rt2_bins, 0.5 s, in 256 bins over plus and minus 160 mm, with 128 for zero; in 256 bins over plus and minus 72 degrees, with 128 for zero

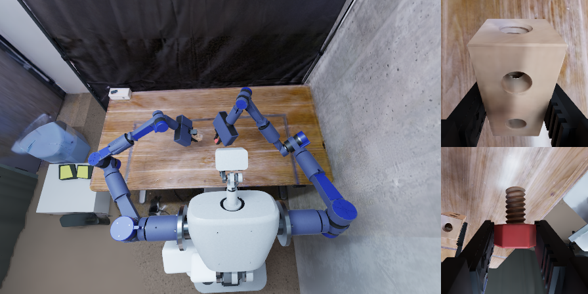R 421 50 238, -17 40 -90, -93 -38 1, 24. L 481 174 157, -2 -51 -86, -100 5 -1, 29. Camera -22 38 1186, 39 0 -92, -4 -100 -1

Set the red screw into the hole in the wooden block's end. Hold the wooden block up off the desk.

0 135 135 130 145 135 139 228 120 107 128 107 129 128 209
